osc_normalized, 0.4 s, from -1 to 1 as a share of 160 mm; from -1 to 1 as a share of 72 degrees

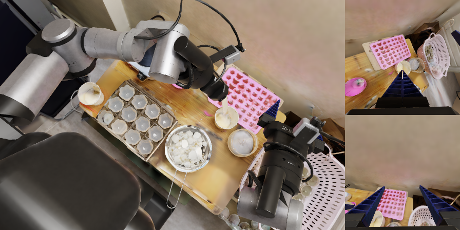R 503 -272 279, 94 17 -31, 18 -98 0, 99. L 457 -94 199, 32 -54 -78, -39 -82 41, 2. Camera 194 -99 935, 15 12 -98, 61 -79 0

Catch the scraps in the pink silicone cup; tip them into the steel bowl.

[0.000, 0.000, 0.000, 0.000, 0.000, 0.000, -0.93, -0.004, -0.017, -0.205, -0.037, 0.018, 0.004, 1.00]
